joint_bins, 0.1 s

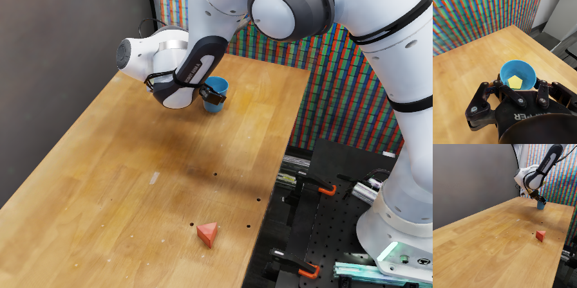R joints -4 43 -10 -100 -42 116 -41, 528 -282 62, -39 -63 -67, -85 53 -1, 74. Camera 170 562 822, 26 -63 -73, -92 -39 0

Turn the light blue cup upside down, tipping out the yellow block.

112 119 135 118 143 146 110 105
